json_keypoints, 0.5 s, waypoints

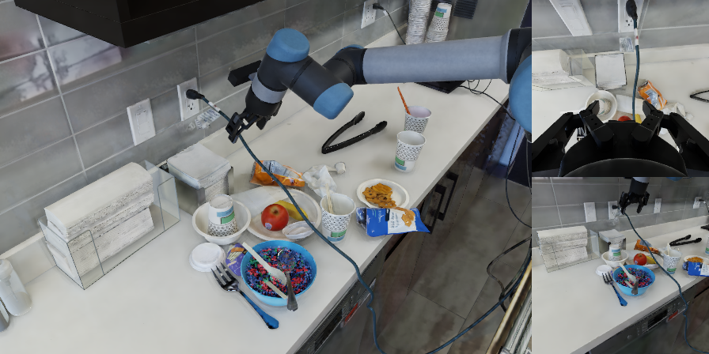R 764 242 280, 45 -3 -89, -8 -100 0, 85. Camera 129 917 850, 51 -61 -61, -76 -65 1
{"arm": {"points": [709.7, 246.1, 386.4, 768.6, 294.2, 279.8, 759.8, 189.7, 279.3]}}

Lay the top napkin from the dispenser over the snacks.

{"arm": {"points": [731.5, 309.3, 344.6, 792.3, 361.2, 240.9, 792.1, 256.3, 241.4]}}
